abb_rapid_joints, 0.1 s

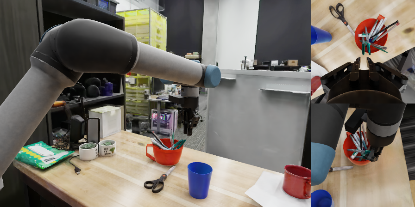R joints -195 -52 63 -100 -90 198, 754 -60 144, 0 0 -100, 55 84 0, 21. Camera -40 -407 426, 82 54 -19, 55 -84 2
MoveAbsJ [-194.7,-52.3,62.7,-100.5,-90.2,198.4], vmax, fine, tool0;
g_MoveTo 21.3;

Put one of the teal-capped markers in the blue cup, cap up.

MoveAbsJ [-194.6,-52.4,63.7,-101.3,-90.2,198.4], vmax, fine, tool0;
g_MoveTo 21.5;
